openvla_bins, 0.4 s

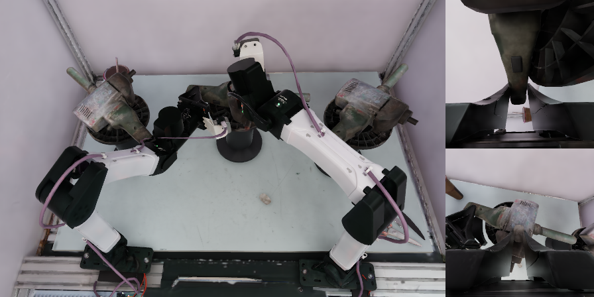R 70 -149 846, -3 -52 85, 98 -16 -7, 24. L -69 -156 955, 53 -70 47, 15 63 76, 39. Camera 967, -4 -52 -85

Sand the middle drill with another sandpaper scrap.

129 119 135 127 134 126 0 128 128 128 128 128 128 0
